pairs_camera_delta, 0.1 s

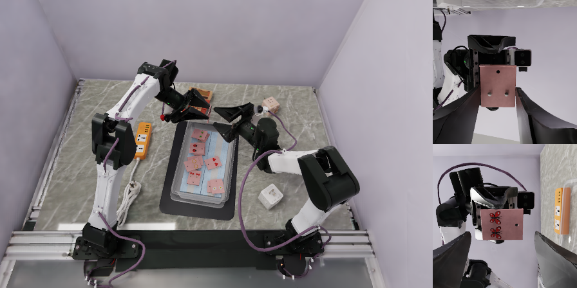R 8 -95 910, -67 -64 37, -6 55 83, 77. L -39 -108 913, 75 49 45, 21 -82 54, 43. Camera 933, 7 -53 -84

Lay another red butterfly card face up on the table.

R: position x=-6 y=-4 z=+4 rotation rx=-0.2 ry=+0.8 rz=+0.4 grip=+1 | L: position x=-1 y=+1 z=+2 rotation rx=-0.1 ry=-0.4 rz=+0.4 grip=-5
